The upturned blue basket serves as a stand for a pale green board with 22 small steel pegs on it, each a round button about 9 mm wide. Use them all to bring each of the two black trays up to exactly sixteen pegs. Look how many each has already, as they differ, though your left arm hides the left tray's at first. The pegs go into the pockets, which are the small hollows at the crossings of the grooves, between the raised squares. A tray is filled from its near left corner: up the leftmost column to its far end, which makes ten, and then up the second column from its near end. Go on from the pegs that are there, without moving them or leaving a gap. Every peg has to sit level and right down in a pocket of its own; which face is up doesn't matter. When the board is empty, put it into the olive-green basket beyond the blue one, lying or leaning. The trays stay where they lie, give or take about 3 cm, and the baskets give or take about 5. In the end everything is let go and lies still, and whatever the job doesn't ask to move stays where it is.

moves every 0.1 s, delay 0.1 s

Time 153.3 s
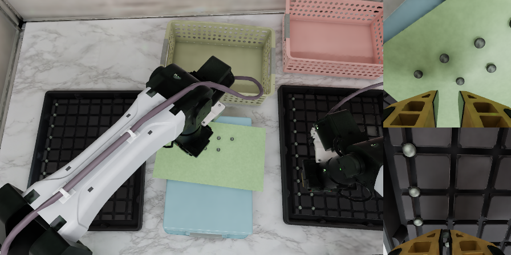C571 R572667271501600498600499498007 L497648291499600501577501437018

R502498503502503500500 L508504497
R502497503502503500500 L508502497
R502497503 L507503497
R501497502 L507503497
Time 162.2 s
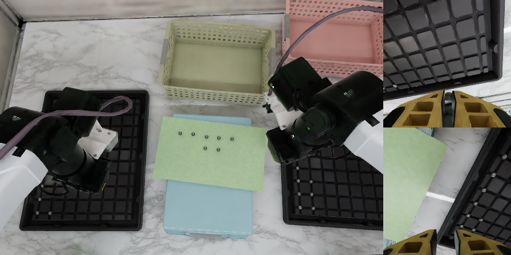C571 R546641285500600500593500536018 L445646267498599487596499473007

R480493507499493500500 L476495511515499497500
R481495507499493499500 L476498513515500498500
R480495508499492499500 L473502513515500498500
R475496511499491499500 L466506511515498499500
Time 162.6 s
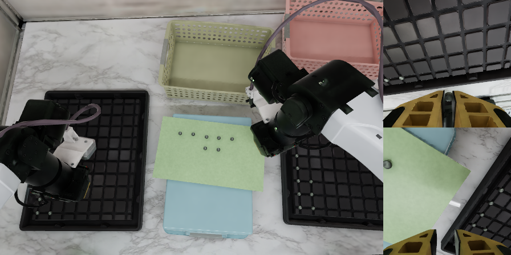C571 R539642289500600500590500543018 L435649263500599486598497481007

R480496507499493499500 L474502515516500500500
R482499506499493499500 L476505517517501501500
R481500506499492499500 L473509518516500502500
R478502509499491499500 L468513515516498502500
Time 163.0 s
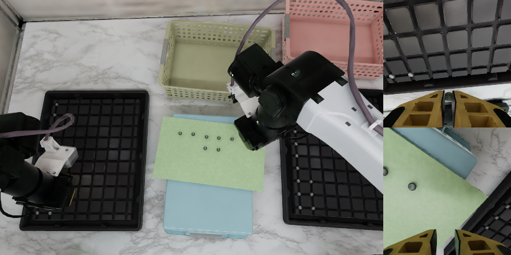C571 R532643293500600500587500549018 L426655259503599487599496489007

R481501507499492499500 L472509518516500503500
R485503503499493499500 L477509522516501504500
R489503500499493499500 L480508524516501504500
R490503500499493499500 L481508524515500505500
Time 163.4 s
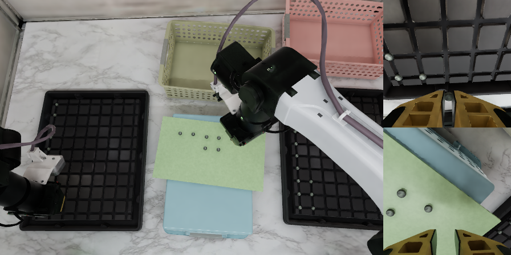C571 R527646295500600499584500555018 L420661257504599488600495496007

R489503501500493500500 L482507523514500505500
R490502503500494500500 L484506523513501505500
R490501503501495501500 L485504523513501505500
R491499504502497501500 L487501523512502505500
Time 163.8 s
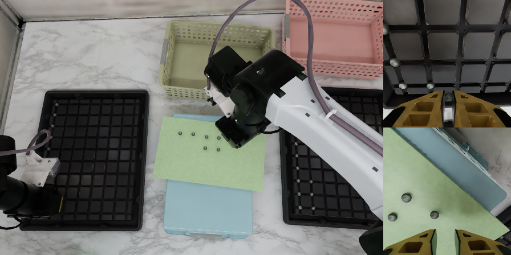C571 R526648295501600498581500559018 L417664256504599490600496500007

R492499503502497501500 L488500523512502505500
R492500503502497501500 L488501523512502505500
R492502502501496501500 L488503521511502505500
R493504502501496501500 L488504521511501505500
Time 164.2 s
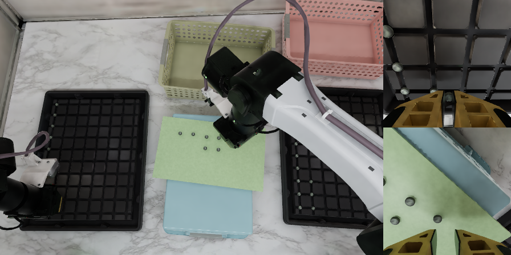C571 R524648295501600498579500561018 L416666256504599491600496502007

R494504501501497500500 L489501522511502505500
R495503501 L489498523511502505500
R496503500 L490496523511503505500
R497503500 L490495522511503505500
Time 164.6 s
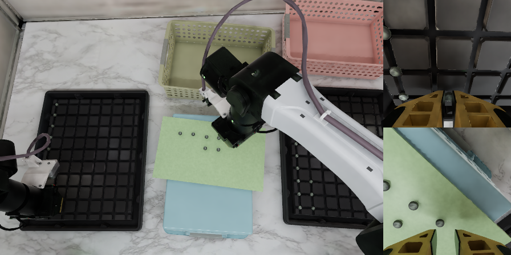C571 R524649295500600499579501562018 L416668256504599491600496503007

R497503500 L490495522511503505500
R497503500 L490495522511503505500
R497502500 L491494520510503504500
L493494516508502504500
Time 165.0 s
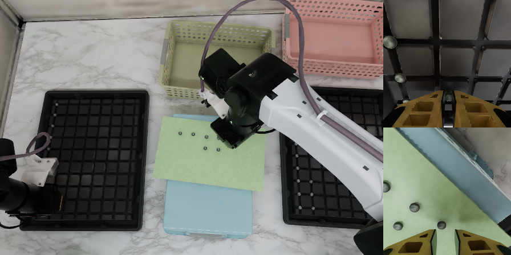C571 R523650295501600499578501563018 L415668258503600494600497501007

R499498501 L494494512507501503500
R500498501 L496494509505500502500
R500498501 L497496506503500502500
R500498501 L498498502
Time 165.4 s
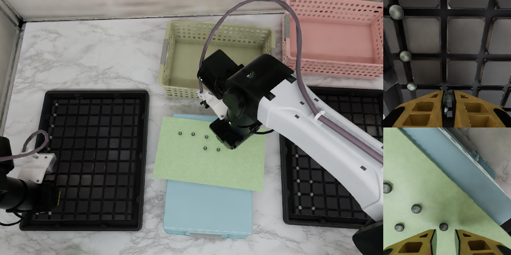C571 R523650295501600498578501563018 L414667261501600500600499500007

R500498501 L499498502
R500498501 L499498501
R500498501 L499498501
R500498501
R500498501
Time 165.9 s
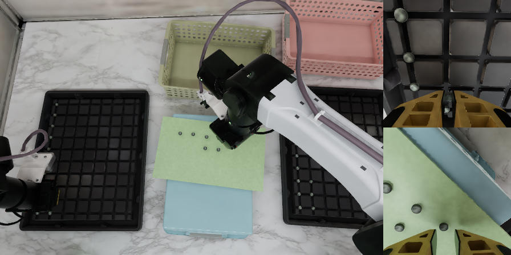C571 R523650295501600498578501563018 L413667261500600500600500500007

R500498501
R500498501
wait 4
R500501500 L501501499
R500503499 L500503499
R500504499 L500504499
R500506498 L500505499
R500507498 L500506499
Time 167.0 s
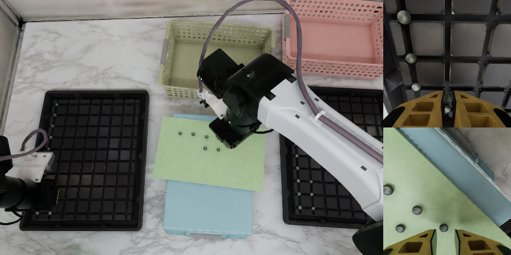C571 R522650296500600500578501563018 L413667262500600501600500500007

R501508496 L499507499
R502509495 L499507499
R503510495 L499508498
R502508495 L499508497
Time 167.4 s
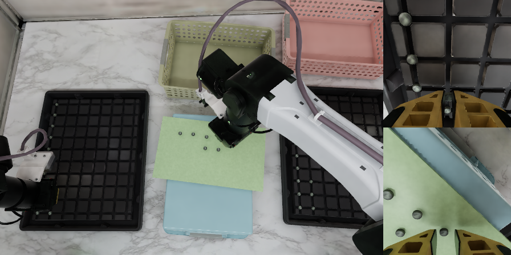C571 R522650296499600500578500563018 L413667262499600501600501500007

R502507495 L500508497
R502507495 L500508497
R503507494 L501508496
R503507494 L501508496
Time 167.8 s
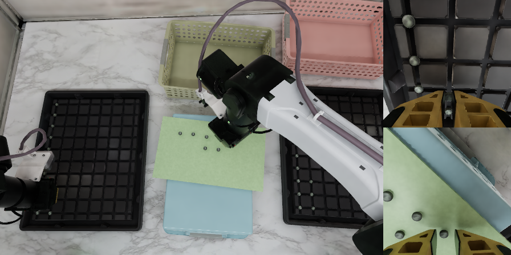C571 R522651296499600500578500563018 L412667262499600502600501501007

R502505495 L501507495
R501501498 L501505496
R501501498 L501503498
R501501498
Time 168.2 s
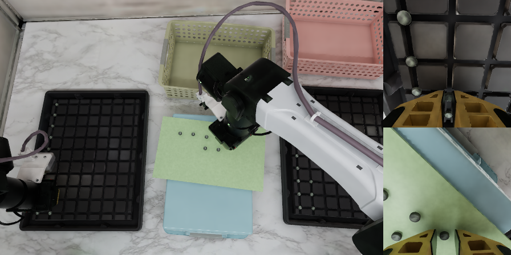C571 R522652295500600499578500563018 L413668261499600501600501500007

R501501498
R501501498
R501501498
hold
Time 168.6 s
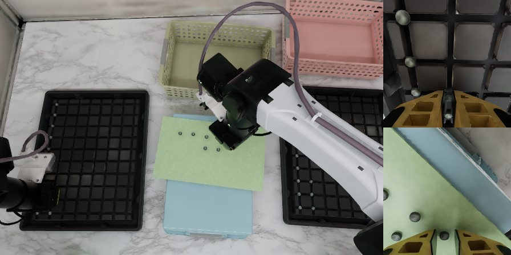C571 R522652295500600500578500563018 L413669261500600501600500500007

hold
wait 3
R501500498499500500495 L500500499500500499514
R501500498499500500495 L500500499500500499511
R500500498499500500493 L501500500500500499506
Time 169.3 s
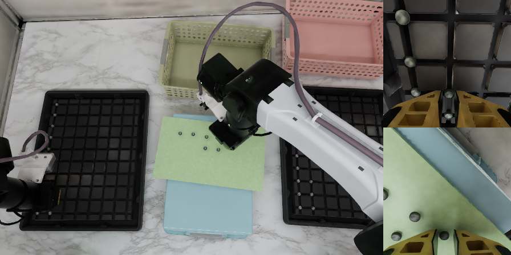C571 R523652295500600500578500563013 L412669261500600501600500500019

R500500499499500500494
R500500499499500500495
R500500499499500500495
R500500499499500500495
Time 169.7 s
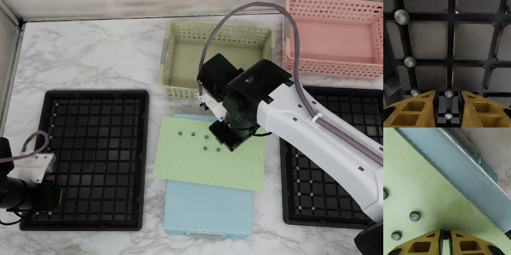C571 R523652295500600500578500563007 L413669261500600500600500500018

R501500499499500499495
R501500500499500499506
hold
hold
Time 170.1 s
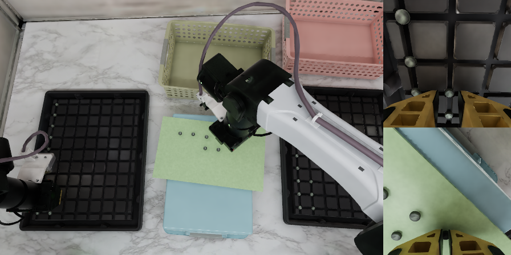C571 R523652295500600500578500563007 L412669261500600500600500500018

hold
R501496500 L503487501500503500500
R500491501 L505474502500505500500
R503479501501503501500 L519456508500509500500
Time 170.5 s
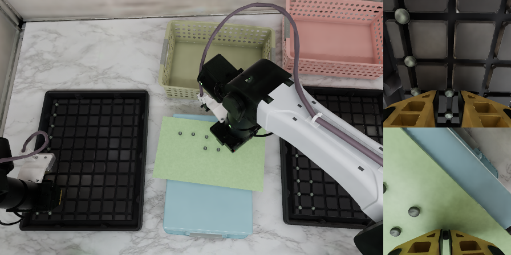C571 R524652293502600497578500563007 L413668261500600499600500500018

R507468502503506502500 L532442516501511501500
R517468500503510502500 L541445517501511501500
R525470498504512503500 L541457510499507500500
R531470497505513504500 L538468504497504500500
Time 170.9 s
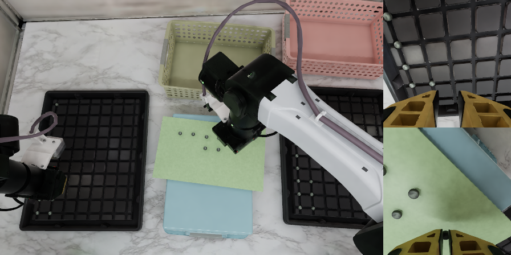C571 R527648292504600494581500559007 L423653269499600503599501483018

R527473498506511504500 L527477500497501500500
R526479497506510503500 L528479505497501500500
R527485496505510503500 L531482508497501500500
R532488494505511503500 L539481513498503500500
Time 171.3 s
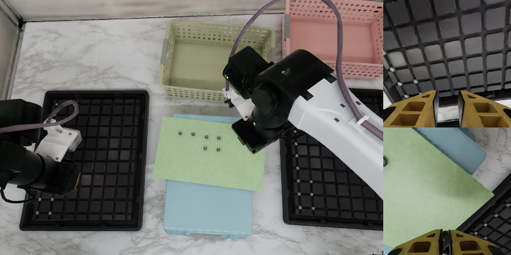C571 R536644289504600494586500551007 L433648272500600501597501477018

R525486500506510504500 L530483510
R523487502508510505500 L529484510499501500500
R523489502509510505500 L532486511499501500500
R529493499508511504500 L540485514499504500500
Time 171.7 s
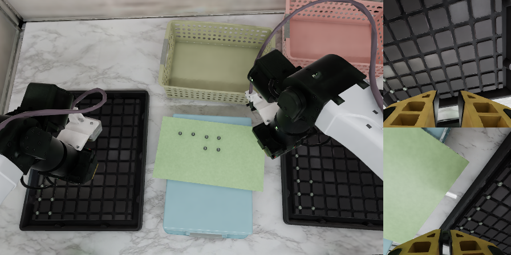C571 R546644285505600492590499543007 L443644277500600501596500471018

R523491504509510504500 L532488511
R521494506510510504500 L531489511499502500500
R521498505510510504500 L533490511499502500500
R526501502509511504500 L541489515499504500500
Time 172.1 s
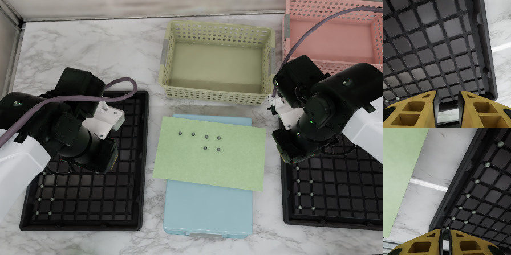C571 R555644282504599491594499534007 L454642282500600501594500465018

R521498506510510504500 L533491511
R518502508511510504500 L532492511499502500500
R517508507511510504500 L533494511499503500500
R520513505510511504500 L541494514499505500500
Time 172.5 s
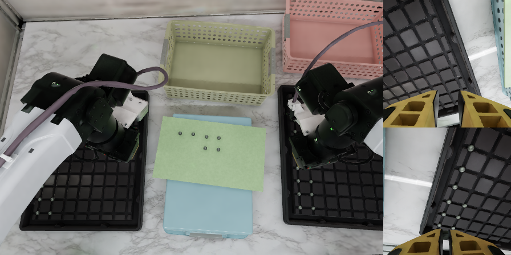C571 R563648279504599490597499525007 L464641287500600501591500459018

R516508509510509504500 L533495510499503500500
R512511513511509503500 L532498510499503500500
R509516514512509503500 L533499511499503501500
R510521511511511503500 L538501514499505500500
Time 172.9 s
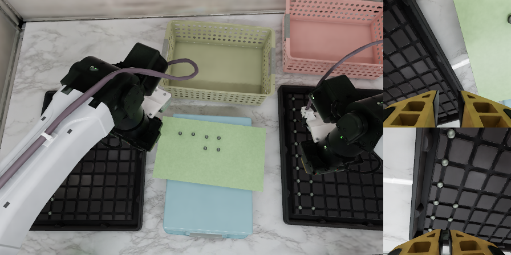C571 R569654277503599489599499517007 L475642293500600501589501454018

R508516513511510503500 L533501510499504500500
R505512518513510503500 L526504505498504501500
R503510520513509503500 L521505502498503501500
R503510518512509503500 L521506502499504501500
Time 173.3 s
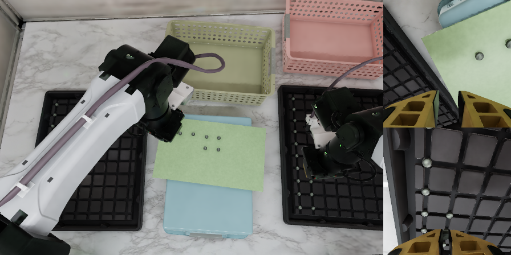C571 R572661276503599490600498508007 L484644297500600501586501449018

R502508517511509502500 L519507501499504500500
R501506517510508502500 L517504501499503500500
R501505516510507502500 L515502502500503500500
R501503515509505502500 L512500502
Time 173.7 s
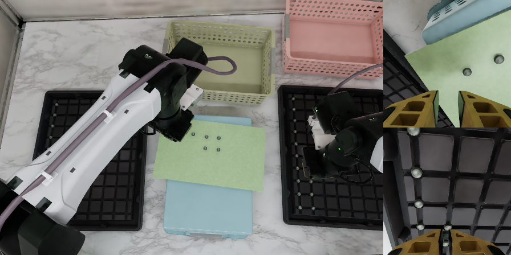C571 R572664277502600492600498502007 L488647298499600500585501447018

R502503514508505502500 L510501499
R502503514508505502500 L510503498500503499500
R502505514508505502500 L511505498500503499500
R502506512507505502500 L512508498500504499500
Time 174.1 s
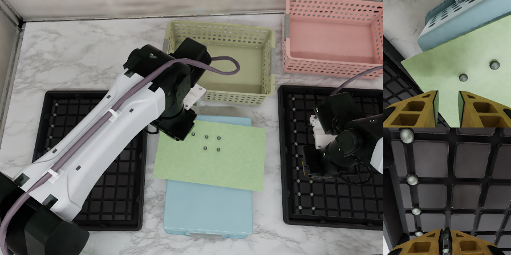C571 R573666277502600493600498499007 L489647298499600500584501446018

R501504513507505502500 L511508498500504499500
R500502513507504502500 L510507499500503499500
R500502512506503502500 L509506499
R500501511506503501500 L508506499
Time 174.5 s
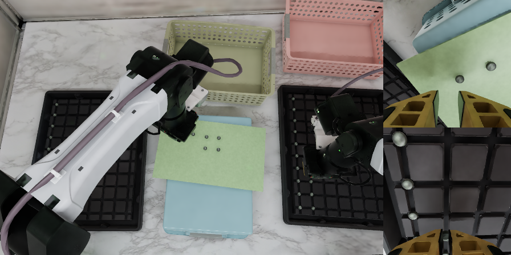C571 R573666278502600494600498497007 L489648298499600500583501445018

R500501511506502501500 L508506499
R500501511506502501500 L508505499
R500501510505502501500 L507505499
R500500508504501501500 L505503499
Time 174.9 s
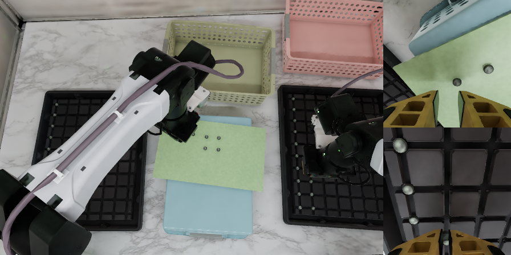C571 R573667279501600497600499496007 L491649298499600500583501444018

R500499505 L503501500
R500499502
hold
hold
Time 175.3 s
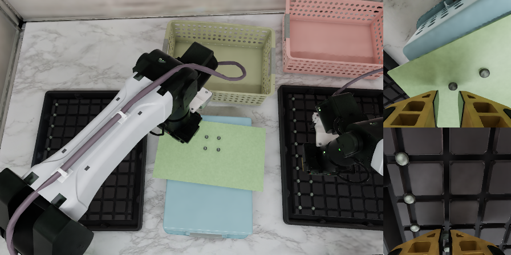C571 R573667280501600499600499495007 L491649298500600500582500443018

hold
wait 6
R500500500 L501501500
R500501499 L501502500
R500502499 L502504499
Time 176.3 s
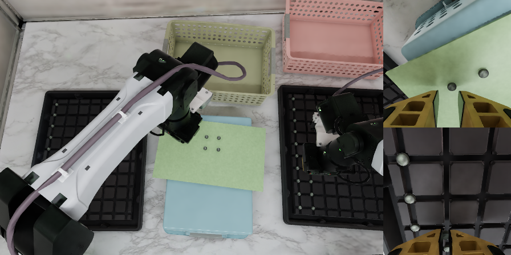C571 R573667280501600499600499495007 L491649298500600500582500443018

R500503500 L503505499
R500503501 L502506499
R500503502 L501507498
R500503502 L500508498
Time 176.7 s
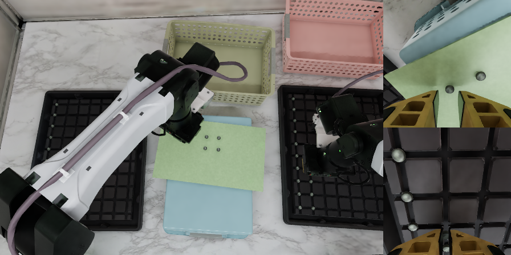C571 R573668279501600498600499495007 L492650298500600501582500443018

R500503503 L500507498
R500503503 L500506498
R500502503 L500505498
R500502502 L499504498
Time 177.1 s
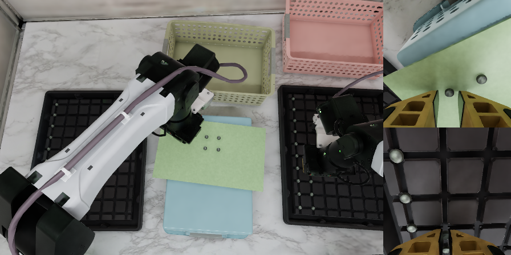C571 R574668280501600499600499495007 L492651298500600500582500443018

R500502502 L499504498
R500502502 L499504498
R500502501 L499503498
hold
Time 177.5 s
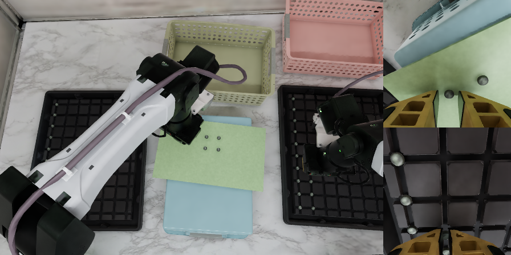C571 R574668280500600500600500495007 L492651298500600500582500443018

hold
hold
hold
R500502499
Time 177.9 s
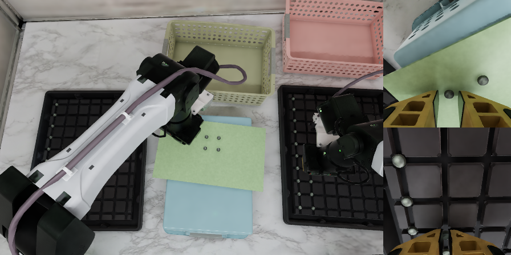C571 R574668280500600500600500495007 L492652298500600500582500443018

hold
hold
hold
hold
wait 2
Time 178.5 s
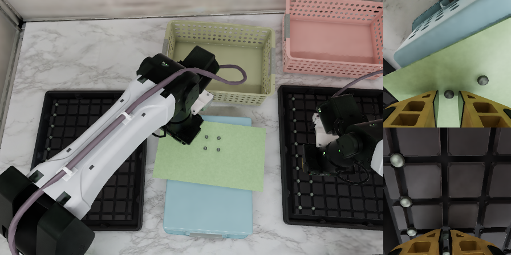C571 R574669280500600499600500495007 L492652298500600500582500443018

hold
R500500500500500500514 L500500499500500501495
R500500500500500500511 L500500499500500501495
R500500500500500500506 L499500499500500501493
L499500500500499501494
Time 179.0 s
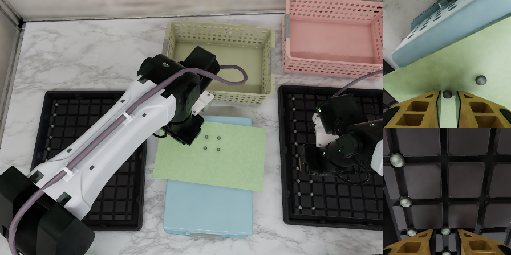C571 R574669280500600499600500495018 L493652297500600500582500442011

L499500501500499501495
L499500501500499501495
L499500501500499501495
L499500501500499501495
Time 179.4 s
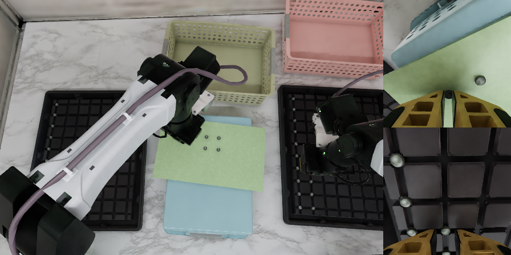C571 R574669280500600499600500495018 L493652297500600500582500443007

L499500501500499501506
hold
hold
hold
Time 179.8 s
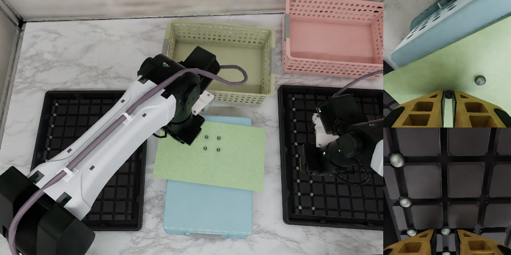C571 R574669280500600499600500495018 L493652297500600500582500443007

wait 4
R499490500500497500500 L499496501
R499481500500495500500 L499491501
R496465501500490500500 L490478498500498501500
R492449502501487500500 L482466495500496501500
R487445503502486500500 L468464490501493501500
